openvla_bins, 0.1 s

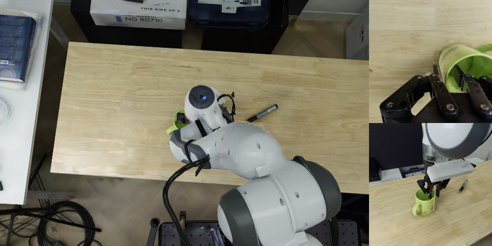R 42 1 1288, -1 20 98, -100 -7 0, 34. Camera 1340, 0 -19 -98

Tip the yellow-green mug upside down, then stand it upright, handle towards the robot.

128 128 128 128 128 128 1
